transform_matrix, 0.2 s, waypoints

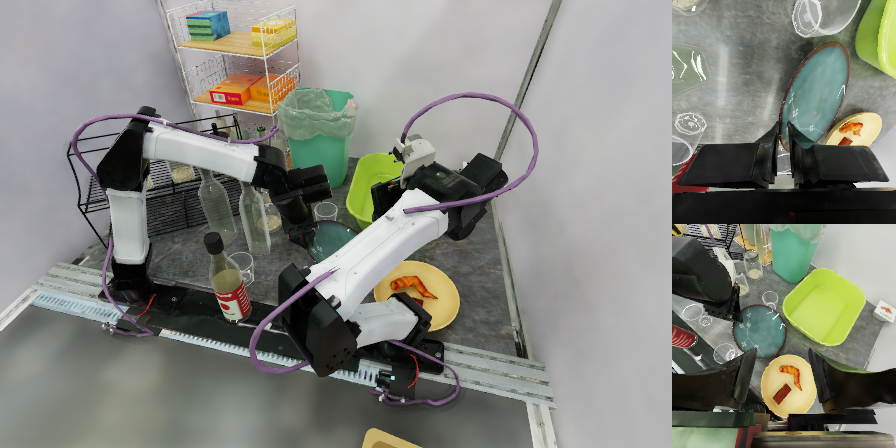R 168 -255 254, 74 57 -36, 64 -76 11, 83. L 189 -59 90, 43 -6 -90, 34 -91 23, 11. Camera -359 -259 682, 72 17 -68, 23 -97 0
right matrix: 0.211 0.638 0.740 0.168 0.310 -0.762 0.569 -0.255 0.927 0.110 -0.359 0.254; gripper: 0.083
left matrix: 0.837 0.343 0.427 0.189 0.406 -0.912 -0.062 -0.059 0.368 0.225 -0.902 0.090; gripper: 0.011

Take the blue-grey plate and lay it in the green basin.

right matrix: 0.211 0.639 0.740 0.168 0.310 -0.762 0.569 -0.255 0.927 0.110 -0.359 0.255; gripper: 0.084
left matrix: 0.833 0.350 0.429 0.178 0.427 -0.899 -0.095 -0.062 0.353 0.262 -0.898 0.149; gripper: 0.000
